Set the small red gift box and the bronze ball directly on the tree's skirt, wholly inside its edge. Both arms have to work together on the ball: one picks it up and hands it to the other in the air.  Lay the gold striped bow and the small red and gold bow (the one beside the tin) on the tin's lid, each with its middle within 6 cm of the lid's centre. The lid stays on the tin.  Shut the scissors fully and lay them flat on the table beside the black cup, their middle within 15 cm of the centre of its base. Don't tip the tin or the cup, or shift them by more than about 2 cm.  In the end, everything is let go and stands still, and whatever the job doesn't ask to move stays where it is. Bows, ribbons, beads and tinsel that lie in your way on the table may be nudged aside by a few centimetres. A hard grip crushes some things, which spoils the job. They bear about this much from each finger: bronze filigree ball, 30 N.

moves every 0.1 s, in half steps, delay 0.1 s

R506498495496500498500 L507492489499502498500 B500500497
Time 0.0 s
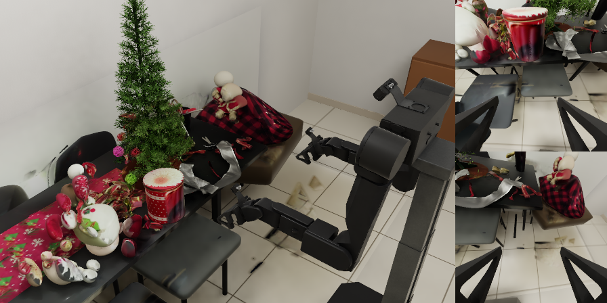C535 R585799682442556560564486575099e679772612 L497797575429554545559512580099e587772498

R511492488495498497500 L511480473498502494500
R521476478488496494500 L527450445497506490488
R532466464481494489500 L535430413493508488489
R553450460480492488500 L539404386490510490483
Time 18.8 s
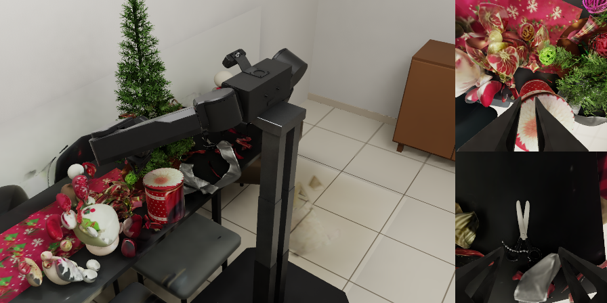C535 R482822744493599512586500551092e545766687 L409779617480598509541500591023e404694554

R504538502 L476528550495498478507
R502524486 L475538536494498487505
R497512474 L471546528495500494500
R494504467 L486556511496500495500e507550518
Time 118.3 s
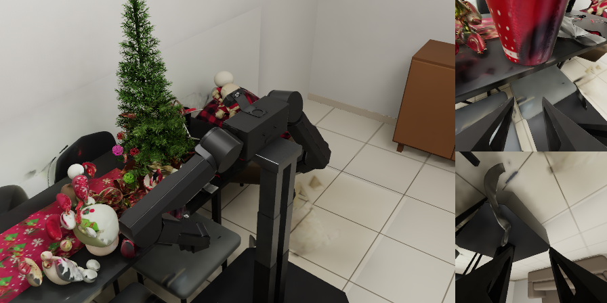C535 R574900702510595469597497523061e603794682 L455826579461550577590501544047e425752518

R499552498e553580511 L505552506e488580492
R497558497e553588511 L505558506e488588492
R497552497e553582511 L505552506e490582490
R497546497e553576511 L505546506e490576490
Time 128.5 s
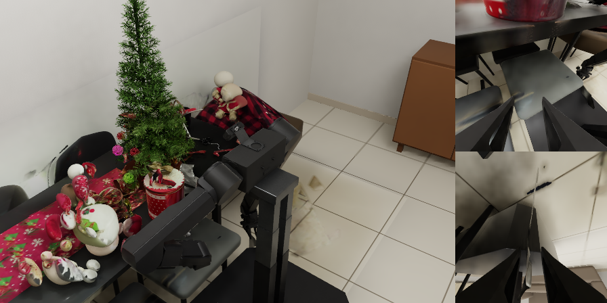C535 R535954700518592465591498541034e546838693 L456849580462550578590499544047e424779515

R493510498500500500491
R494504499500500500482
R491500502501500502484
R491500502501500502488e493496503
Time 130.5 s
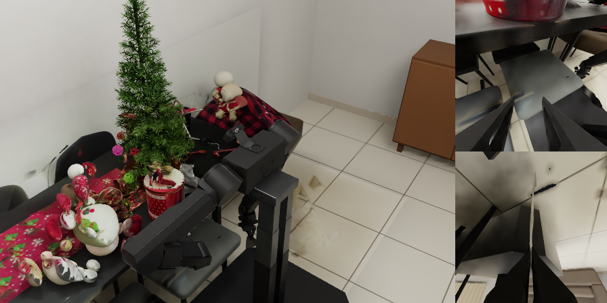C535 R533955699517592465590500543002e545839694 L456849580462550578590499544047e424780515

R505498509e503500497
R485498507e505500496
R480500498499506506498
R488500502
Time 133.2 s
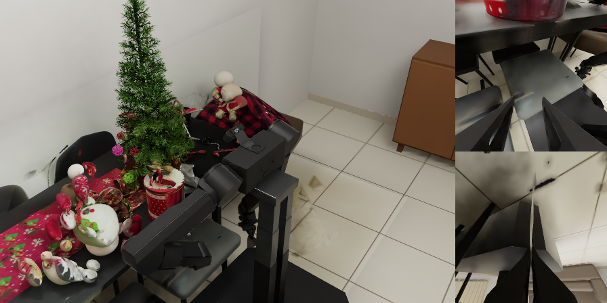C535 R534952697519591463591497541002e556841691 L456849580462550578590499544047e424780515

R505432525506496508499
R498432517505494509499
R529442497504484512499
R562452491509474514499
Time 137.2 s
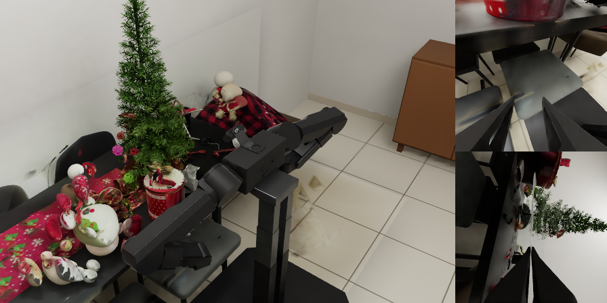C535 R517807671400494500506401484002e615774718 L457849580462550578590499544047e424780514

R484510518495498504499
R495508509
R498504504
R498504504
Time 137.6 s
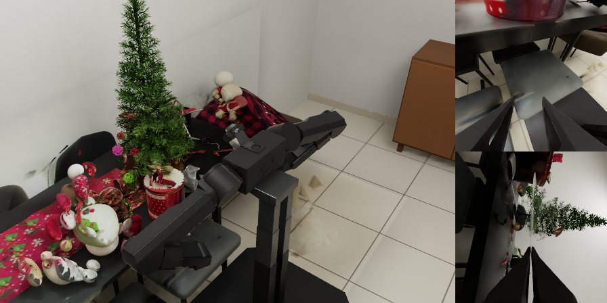C535 R514806673401490498510401488002e615777717 L457849580462550578590499544047e425780514

R498504504
R498504504
R500504503
R501504502
hold
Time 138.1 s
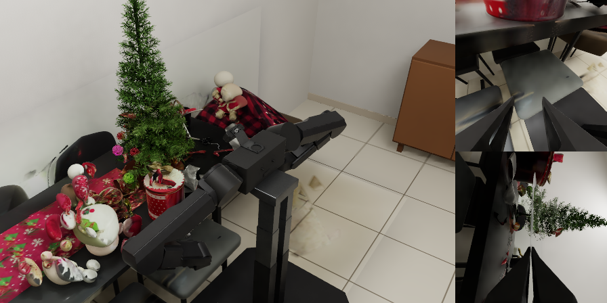C535 R514806673401490498510401488002e615777717 L457849580462550578590499544047e425780514

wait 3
R498506501498498501499
R498512504498498504499
R498518507501498504499
R498518504
R499516506498498504499
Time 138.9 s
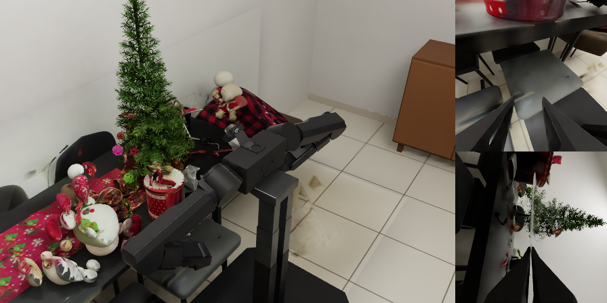C535 R514808674401488496513402488002e615778716 L457849580462550578590499544047e425780514

R500514503498498507499
R498522507498500504499
R498522504498498504499
R498522504498496504499
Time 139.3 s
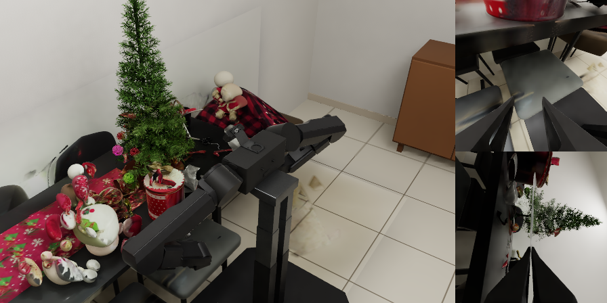C535 R513810675402483494518402488002e616781715 L457849580462550578590499544047e425780514

R500518503
R500518503
R500516500497498503499
R498518501497496505499
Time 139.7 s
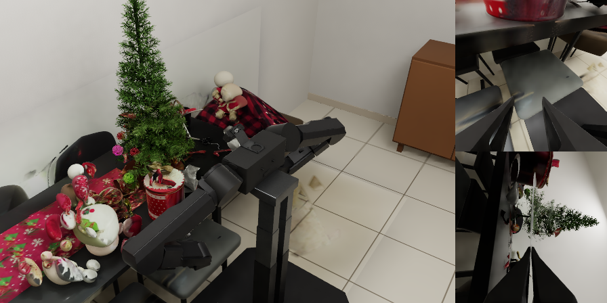C535 R513812676402481492520403488002e616784714 L457849580462550578590499544047e425780514

R498522504495498504499
R500522503497498503499
R500518500
R498518501497498503499
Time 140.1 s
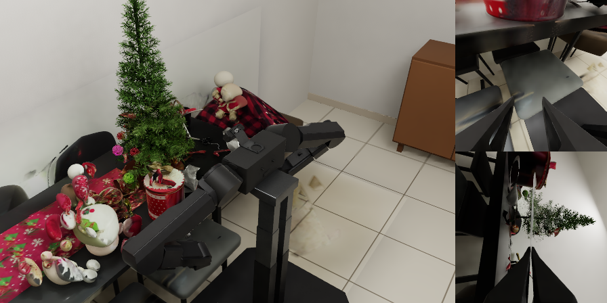C535 R513815677403477490524403490002e615787713 L457849580462550578590499544047e425780514

R500516500497498505499
R498522501498498504499
R500522500497496503499
R498522504497498503499
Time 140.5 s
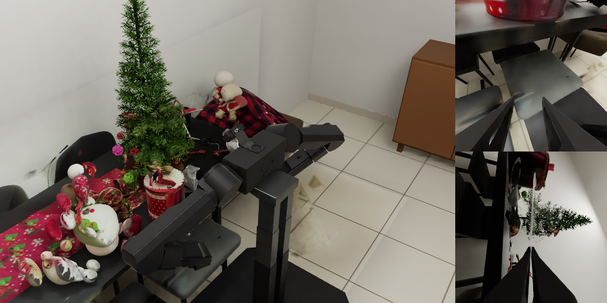C535 R513817678404474487527404491002e615791712 L457849580462550578590499544047e425780514

R498518501
R499516498498500501499
R499516496497498503499
R499520498
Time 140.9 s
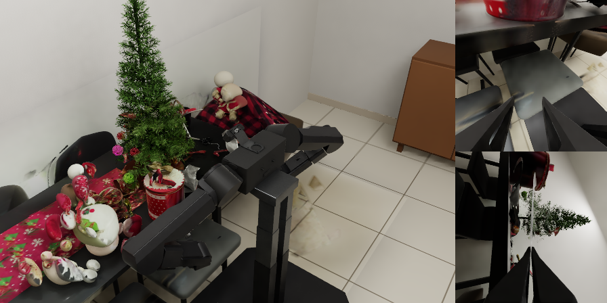C535 R513819679405472486529405491002e614793711 L457849580462550578590499544047e425780514

R499522498
R499520498
R497514497
R497516497
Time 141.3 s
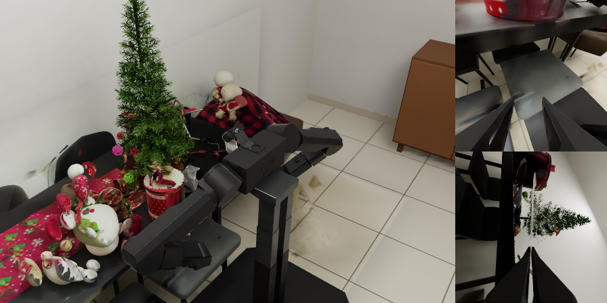C535 R513822679405472486530405492002e614796710 L457849580462550578590499544047e425780514

R499518496
R499516496
R499516496
R499516496
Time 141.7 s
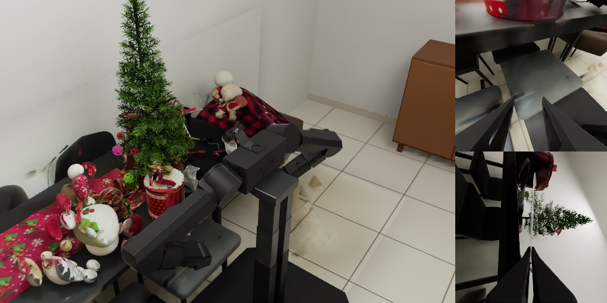C535 R512825679405472486530405492002e614797709 L457849580462550578590499544047e425780514

R499516496
R499516496
R499516496
R499512496
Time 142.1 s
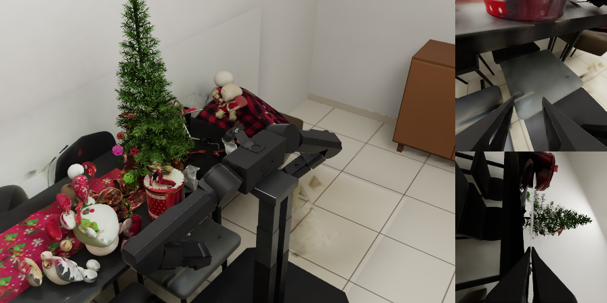C535 R512827679405472486530405492002e613799709 L457849580462550578590499544047e425780514

R499508496
R501504494
R501504494
R501504494
R501504494
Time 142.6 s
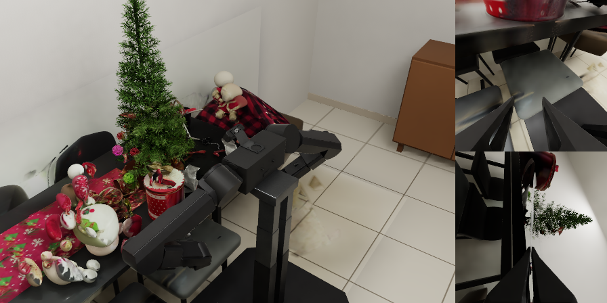C535 R512828680405472486530405492002e613799708 L457849580462550578590499544047e425780514

R499504496
R499502496
R499502498
hold
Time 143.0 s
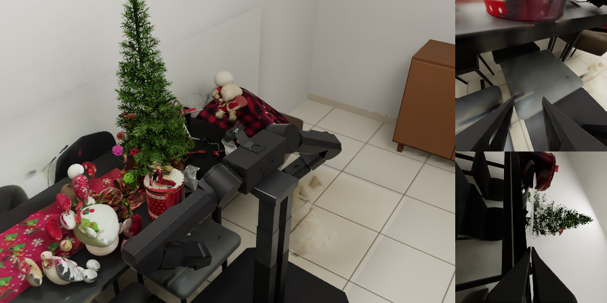C535 R512828679405472487530405493002e613800708 L457849580462550578590499544047e425780514

hold
R497502497
R494502492
R491500489
R490498490
R491498489
R493500488
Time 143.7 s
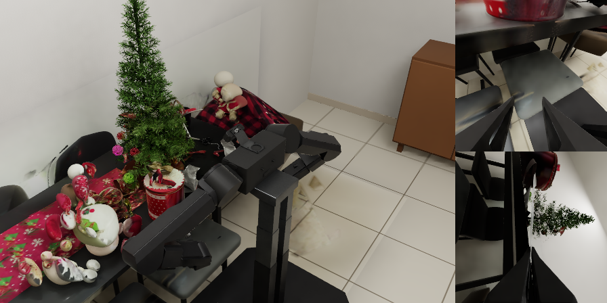C535 R511829678405472487529405493002e613802707 L457849580462550578590499544047e425780514

R497500490501498502514
R500500490501498502511
R501498494500498500520
R501498494500498500513
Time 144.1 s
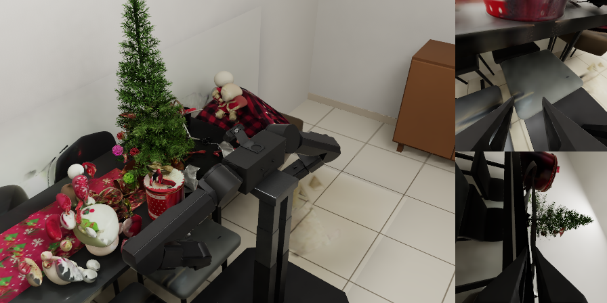C535 R510829677405471487530405493015e612803707 L457849580462550578590499544047e425780514

R505498496501498502526
R507498499501498502520
R511502501500500500528
R513508503500500497519
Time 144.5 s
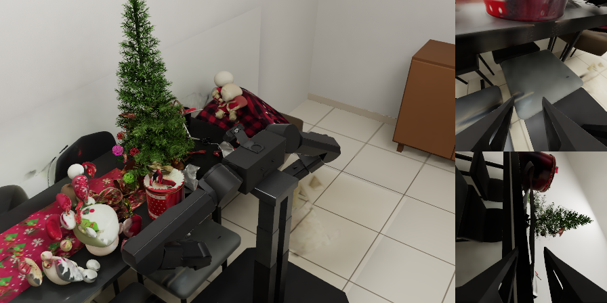C535 R510828677406470486531405493047e612803707 L457849580462550578590499544047e425780514

R510510502500500497510
R508508501
R507508499
R507508499
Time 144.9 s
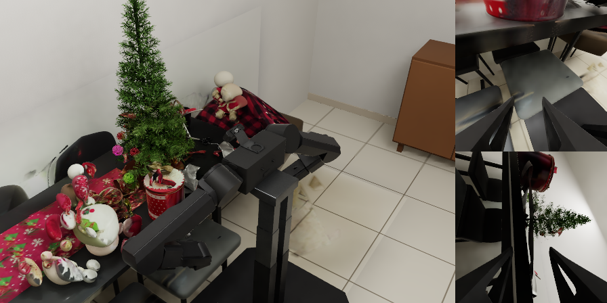C535 R511828677406469486532405493061e612803707 L457849580462550578590499544047e425780514

R507508499
R507508499
R506506498
R504504499
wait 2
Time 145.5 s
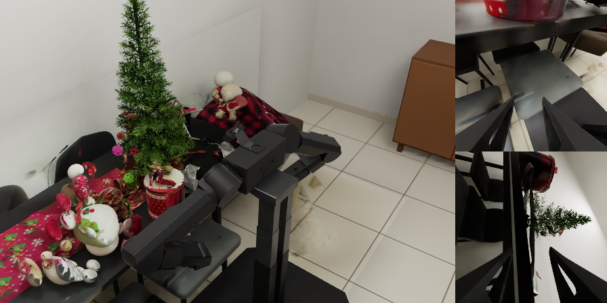C535 R511829676405470487531405494061e613803706 L457849580462550578590499544047e425780514

hold
R513502503
R524502504
R545508505
R559506509
R564510512
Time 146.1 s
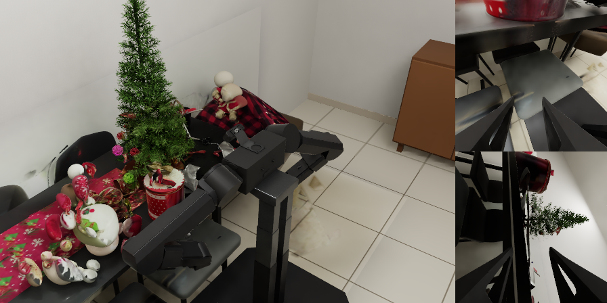C535 R518829676406469486532405495061e615799707 L457849580462550578590499544047e425780514

R563510514
R548508512
R533508509
R513502507
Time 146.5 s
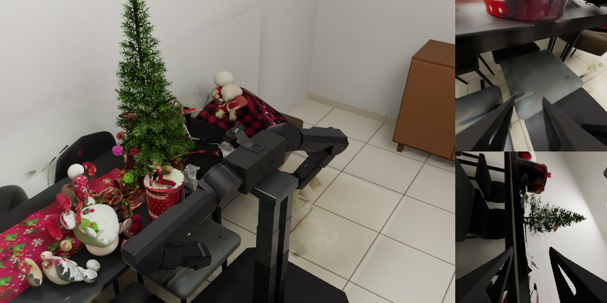C535 R530830677405471486530405495061e619793707 L457849580462550578590499544047e425780514

R502502506
R498500507
R497498505
R497498505
R498498504
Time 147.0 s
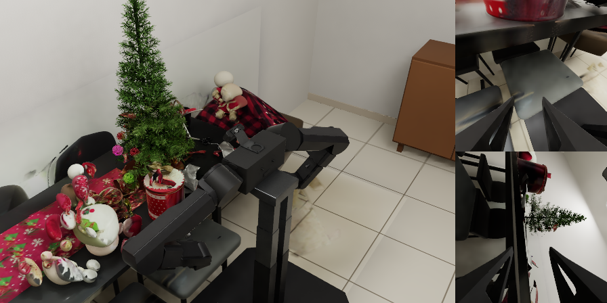C535 R531831678405471486530405494061e619792706 L457849580462550578590499544047e425780514

hold
hold
hold
hold
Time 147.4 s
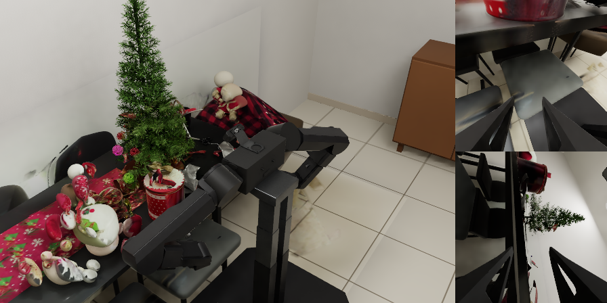C535 R531830678405471486530405494061e619792706 L457849580462550578590499544047e425780514

hold
hold
hold
hold
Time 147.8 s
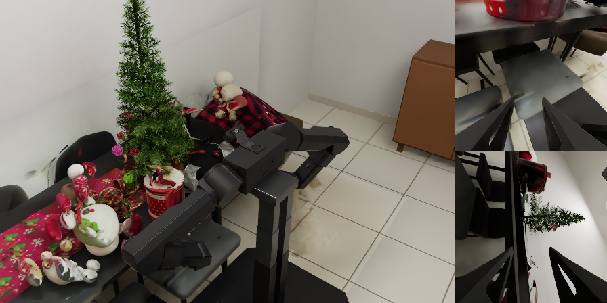C535 R531830678405471486530405494061e619792706 L457849580462550578590499544047e425780514

hold
hold
hold
hold
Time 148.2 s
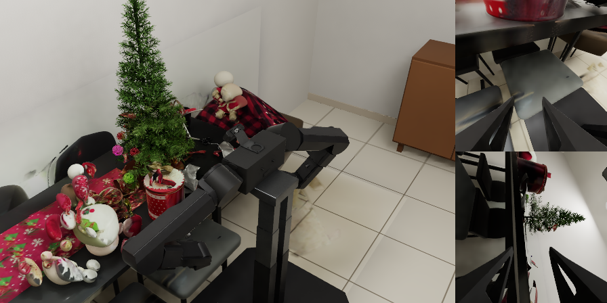C535 R531830678405471486530405494061e619792706 L457849580462550578590499544047e425780514

done
